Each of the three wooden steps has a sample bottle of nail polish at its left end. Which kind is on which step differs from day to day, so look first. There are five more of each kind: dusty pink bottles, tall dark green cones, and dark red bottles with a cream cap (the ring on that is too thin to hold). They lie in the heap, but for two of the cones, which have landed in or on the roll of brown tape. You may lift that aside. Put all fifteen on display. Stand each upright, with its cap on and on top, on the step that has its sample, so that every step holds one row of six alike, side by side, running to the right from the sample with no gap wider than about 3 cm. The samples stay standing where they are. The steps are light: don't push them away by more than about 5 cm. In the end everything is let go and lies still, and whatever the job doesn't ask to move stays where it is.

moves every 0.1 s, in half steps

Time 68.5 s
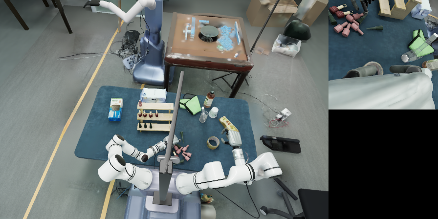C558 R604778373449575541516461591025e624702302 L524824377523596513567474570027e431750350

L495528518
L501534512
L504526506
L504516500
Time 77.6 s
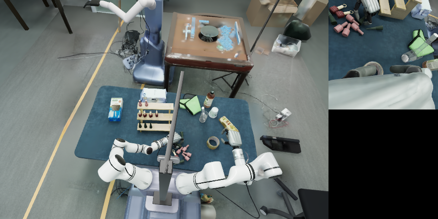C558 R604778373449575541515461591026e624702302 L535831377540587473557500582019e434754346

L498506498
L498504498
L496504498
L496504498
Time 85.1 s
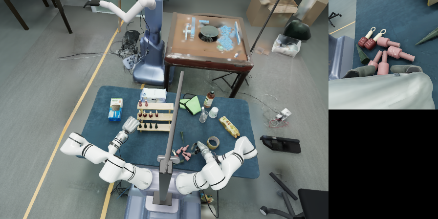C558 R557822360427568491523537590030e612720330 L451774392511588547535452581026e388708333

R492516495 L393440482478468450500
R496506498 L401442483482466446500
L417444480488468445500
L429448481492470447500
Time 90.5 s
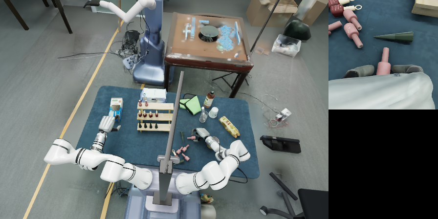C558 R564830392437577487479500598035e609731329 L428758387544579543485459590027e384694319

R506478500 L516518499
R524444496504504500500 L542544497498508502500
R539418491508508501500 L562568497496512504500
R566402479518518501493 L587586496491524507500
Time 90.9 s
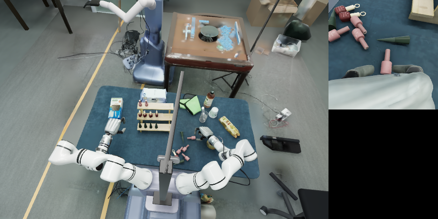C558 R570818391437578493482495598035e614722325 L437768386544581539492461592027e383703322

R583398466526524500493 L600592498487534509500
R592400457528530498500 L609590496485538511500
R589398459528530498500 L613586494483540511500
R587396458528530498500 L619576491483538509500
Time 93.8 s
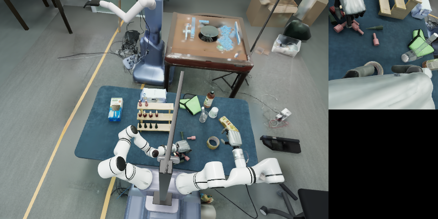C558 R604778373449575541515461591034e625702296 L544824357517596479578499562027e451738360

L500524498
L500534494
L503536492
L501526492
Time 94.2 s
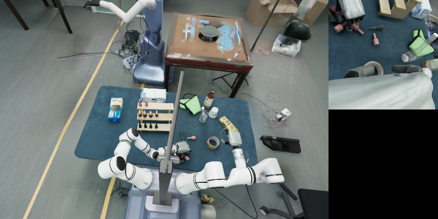C558 R604778373449575541515461591034e625702296 L544830357518596479578499562027e452741357

L501518492
L500510498500500500472
L500506496500500500472
L500502496498500500492
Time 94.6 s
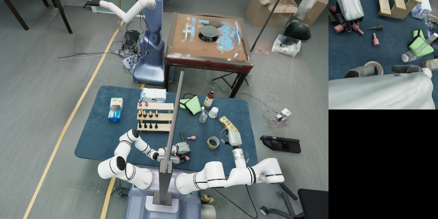C558 R604778373449575541515461591034e625702296 L544831356518596479578499562013e453743356

L498502496498500500492e508496503
L498502498500500502492
hold
hold
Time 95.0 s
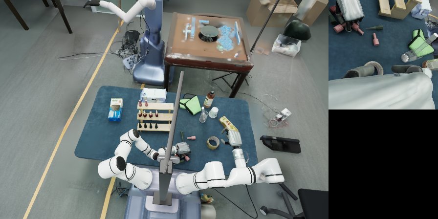C558 R604778373449575541515461591034e625702296 L544831356517596479578499562013e454742357

hold
hold
L500490500
L502480500
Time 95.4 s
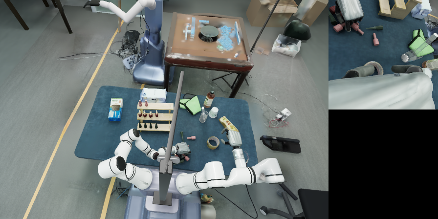C558 R604778373449575541515461591034e625702296 L544831356516596479578501562013e454740358

L494452522508496503492
L485430541512492505492
L470418576521484514492
L459420597530478522492
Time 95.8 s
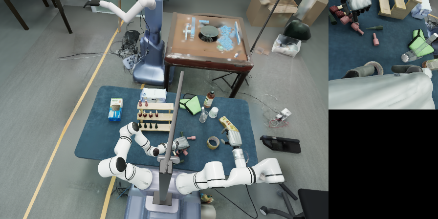C558 R604778373449575541515461591034e625702296 L539818366509599491575499567013e455728363

L456422605532476524492
L456426605532476526492
L458426609532478526492
L458426607532478526492
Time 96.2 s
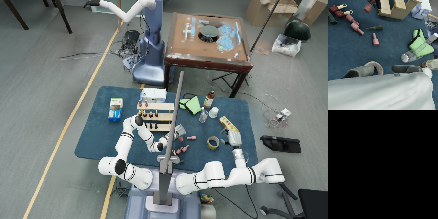C558 R604778373449575541515461591034e625702296 L529803387489598515564496577013e462712365

L454426605530478528492
L454426603528480528492
L450426605528480530492
L444430602528480534492
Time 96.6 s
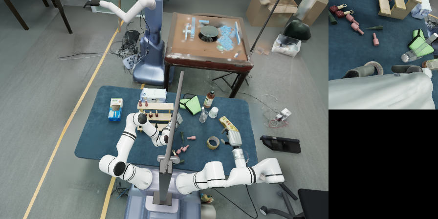C558 R604778373449575541515461591034e625702296 L519789409464588531555493584013e468700363

L438434600525482536492
L432440597523482538492
L423448592519482542492
L417456586517482545492
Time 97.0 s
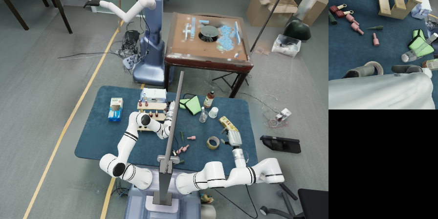C558 R604778373449575541515461591034e625702296 L503777429436567538546495589013e473696360

L408472577510484549492
L402482571506484555492
L407500557502486550492
L414516546499488544492
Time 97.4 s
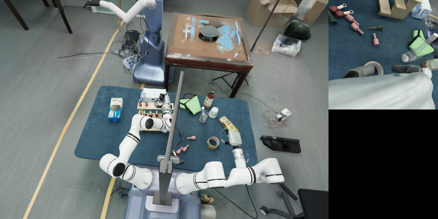C558 R604778373449575541515461591034e625702296 L484774443413536533538507592013e476703359

L440530528496492528492
L463534513497496514492
L488528503498500506492
L496518502
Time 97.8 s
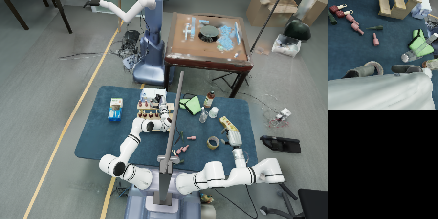C558 R604778373449575541515461591034e625702296 L477780446409528530534512593013e476711359

L502506502
hold
hold
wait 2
L498500498
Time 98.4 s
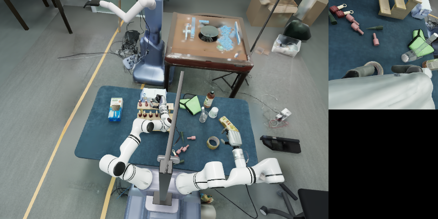C558 R604778373449575541515461591034e625702296 L478780446409528530534512593013e476712359

L498502496
L498506498
L500506500
L500508500
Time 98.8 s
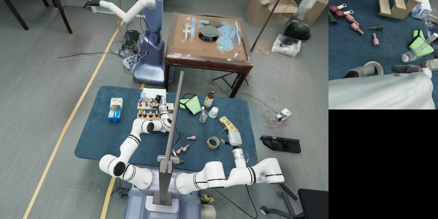C558 R604778373449575541515461591033e625702296 L477781446409527530534512593013e476713359

L500508498
L500510498
L500500500
L500500500500500500492
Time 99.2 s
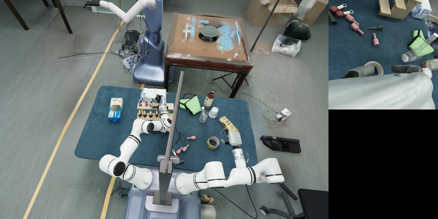C558 R604778373449575541515461591033e625702296 L477781446409527530534512593013e476713359

hold
hold
hold
hold
L500500500500500500518
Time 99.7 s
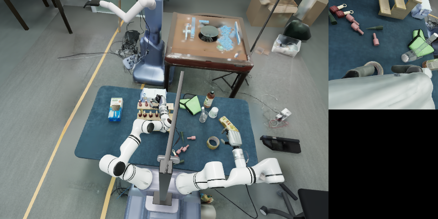C558 R604778373449575541515461591033e625702296 L477781446409527530534511593013e476713359

L500500500500500500518
L500500500500500500514
hold
hold
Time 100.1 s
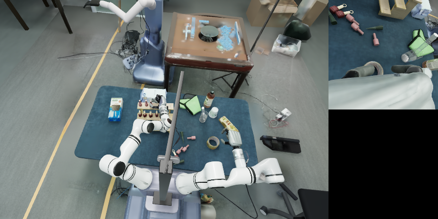C558 R604778373449575541515461591033e625702296 L477781446409527530534511593021e476713359

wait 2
R492506503 L508494497
R484512505 L515486493
R459530517496500496500 L525464484501506488500
R440544526495500488500 L528446476502510476500
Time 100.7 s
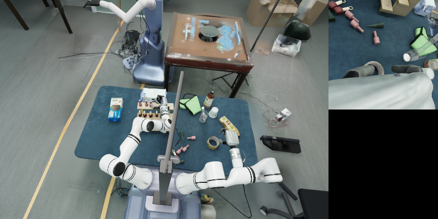C558 R600782375453579540513461591033e625706298 L481778443411533532537510592021e474706360

R419562540487498481500 L506438478505516456500
R414574550480496476500 L484450477507520440500
R409578559474494476500 L452458474505518438500
R411578561474494476500 L444464474505516436500
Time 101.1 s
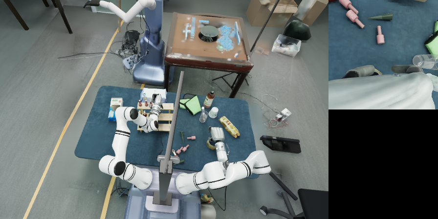C558 R585797385471592526504474596033e621718312 L477770437438566542546488588022e453688363

R409578557472494474500 L430470465503510436508
R410578551472494472500 L421476456501506438508
R403570537474494466500 L412480449497500438505
R396566520477494462500 L408484443497498440500
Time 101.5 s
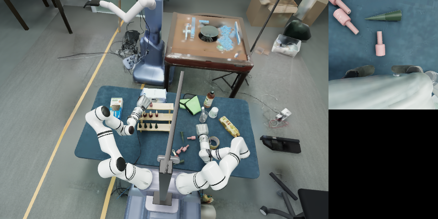C558 R568812393495600507495493600033e605729333 L461766427477588541537469587026e420685358

R402560501484494467500 L407486435496494442500
R419554488492496469500 L407490427494492441500
R453542486498498480500 L410488419494488443500
R475532492499498492500 L412488413496486446500
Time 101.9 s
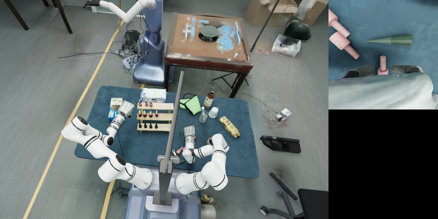C558 R555822392513599501491500600033e586740342 L444764412515592537514461591026e397687342

R498516498 L425484408500482446500
R496506498 L427482404502480446500
L445476408503484456500
L452476414504488470500
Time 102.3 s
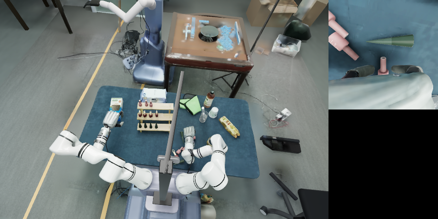C558 R555823392514599501491500600033e584742342 L430760393541582541489460591026e387692328

L474480442503494484500
L483488465
L495492486e496496480
L498496494e495500486
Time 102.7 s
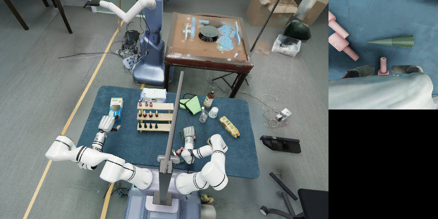C558 R554823392514599501491500600033e584742342 L427758387544579542486460590026e385692322

hold
hold
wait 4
R502512500
R502524502
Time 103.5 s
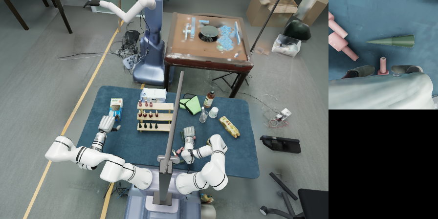C558 R555825392514599501491500600033e584742342 L428758387544579542486460590026e385691321

R502534500
R502538500
R502528498
R500518498
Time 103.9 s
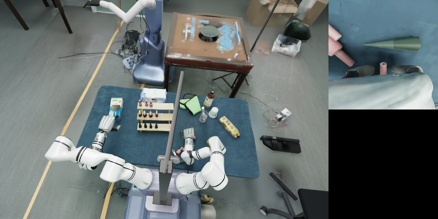C558 R555831392514599501491500600033e582745341 L428758387544579542486460590026e385691321

R498508500500500502469
R498504500500500502469
R500500500500500500492
R500500500500500500492
R500500500500500500492
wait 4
R500490500
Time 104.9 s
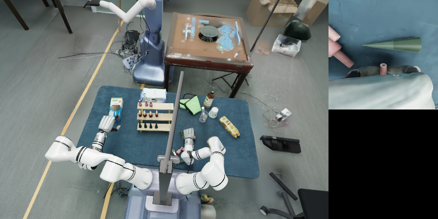C558 R555831392514599501491500600013e582745341 L428758387544579542486460590027e385691321

R500482500
R489458517507500509492
R475438534515500515492
R458426557526496532492
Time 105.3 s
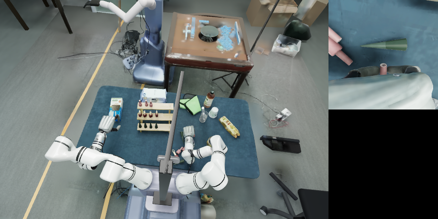C558 R551823396504600508492492599013e585742341 L428758387544579542486460590027e385691321

R443424570535492547492
R443422570532488551492
R441422564528486552492
R441416560524486554492
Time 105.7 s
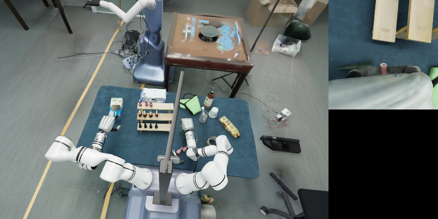C558 R538807409465589527493468595013e591739340 L428758387544579542486460590027e385691321

R440414556518486552492
R436410551512486553492
R434408547508486553492
R428414547500486552492
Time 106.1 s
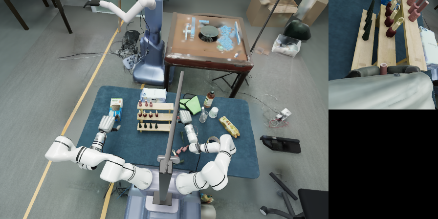C558 R524789419430566528500461592013e594736340 L428758387544579542486460590027e385691321

R420418548494488554492
R412426554486492553492
R407436559482496551492
R403454565474502550492
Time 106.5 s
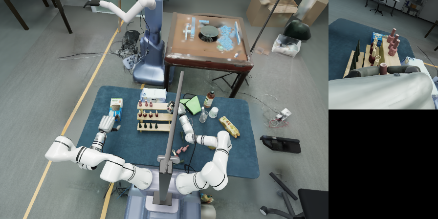C558 R507776430409537520510473596013e587734345 L428758387544579542486460590027e385691321

R403468569468506550492
R411486563469510542492
R423498558472510532492
R447514540481508519492
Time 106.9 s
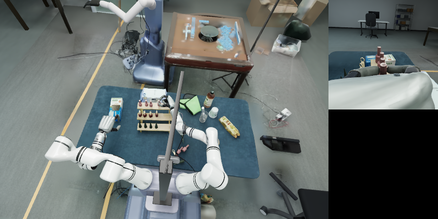C558 R492774443404516521521496598013e571735350 L428758387544579542486460590027e385691321

R468520526491504509492
R485522509496502504492
R492514501
R496504500
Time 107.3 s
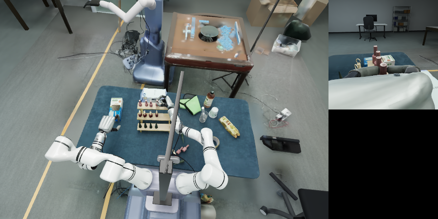C558 R489777445404514522523500597013e565736350 L428758387544579542486460590027e385691321

hold
hold
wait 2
R498502498
R498504496
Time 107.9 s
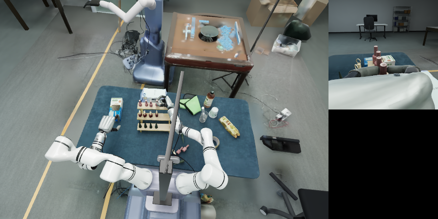C558 R489778445403514522522500598013e565737350 L428758387544579542486460590027e385691321

R500508498
R502508500
R502508500
R502508498
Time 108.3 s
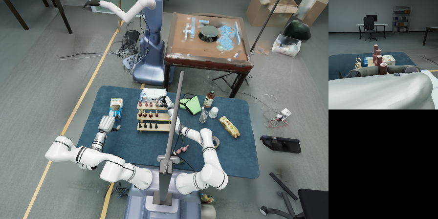C558 R489779445403514522522500598013e564737350 L428758387544579542486460590027e385691321

R502508498
R502510500
R502510500
R500510500
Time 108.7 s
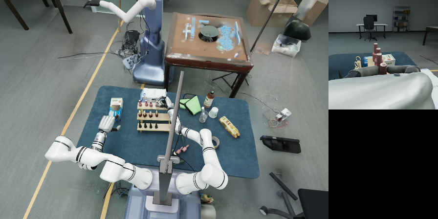C558 R489780445403514522522500597013e564738349 L428758387544579542486460590027e385691321

R500508500e494492504
R500500500
R500500500500500500492
hold
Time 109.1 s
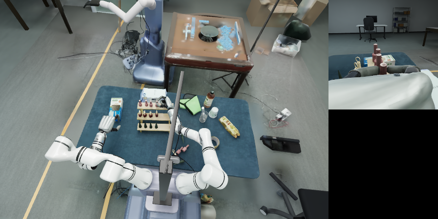C558 R489780445403513522522500597013e563737350 L428758387544579542486460590027e385691321

hold
hold
hold
R502500500500500500518
R502500500500500500518
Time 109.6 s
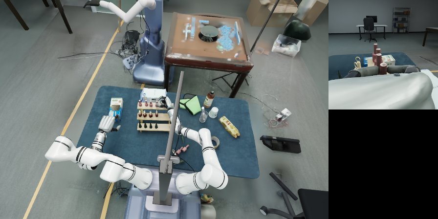C558 R489780445403513522523500597016e563737350 L428758387544579542486460590027e385691321

R502500500500500500513
hold
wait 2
R508492499
R516486497
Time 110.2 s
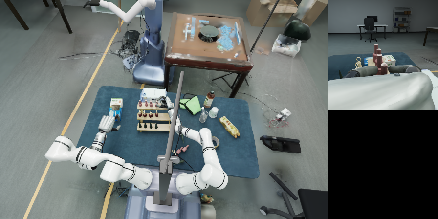C558 R490779444403513522522500598020e566736350 L428758387544579542486460590027e385691321

R552482480504498496500
R577480462507492492500
R597504439511482483506
R596526419518474475506
